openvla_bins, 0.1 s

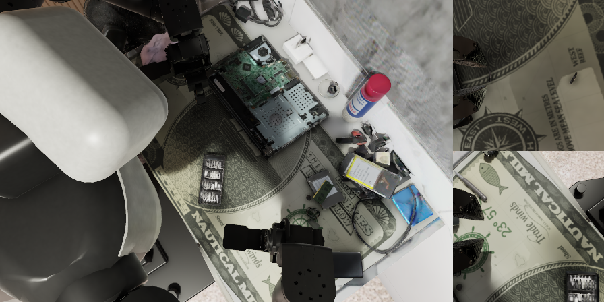R 122 230 827, 0 28 96, 10 -96 27, 27. L -84 -168 1024, 0 28 96, -30 -92 27, 27. Camera 964, 0 -28 -96

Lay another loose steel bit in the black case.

128 128 128 128 128 128 73 128 128 128 128 128 128 71
